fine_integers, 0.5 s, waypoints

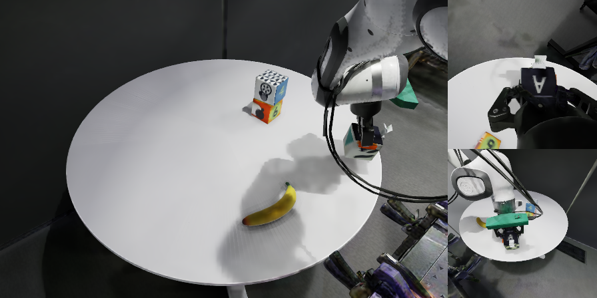R 449 -239 90, -18 -21 -96, -65 76 -5, 67. Camera 215 473 679, 55 -45 -70, -64 -77 1
44878,-23865,9043,9859,-27166,2059,6732

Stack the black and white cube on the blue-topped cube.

56230,-22427,19626,7653,-34369,-62,2655
